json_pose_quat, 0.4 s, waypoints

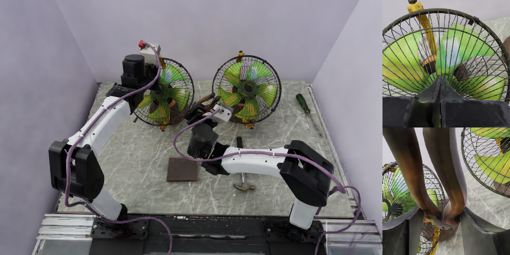R 349 17 263, 98 -18 6, -12 -84 -53, 45. L 482 181 282, 91 -23 -34, -25 -97 1, 0. Camera -162 24 872, 57 4 -82, 2 -100 -3
{"right": {"position": [0.349, 0.017, 0.263], "rotation": [0.137, -0.639, 0.247, -0.715], "gripper": 0.045}, "left": {"position": [0.482, 0.181, 0.282], "rotation": [0.074, 0.813, -0.099, 0.569], "gripper": 0.000}}

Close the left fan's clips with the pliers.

{"right": {"position": [0.357, 0.022, 0.240], "rotation": [0.121, -0.651, 0.233, -0.712], "gripper": 0.000}, "left": {"position": [0.485, 0.187, 0.258], "rotation": [0.067, 0.828, -0.099, 0.548]}}
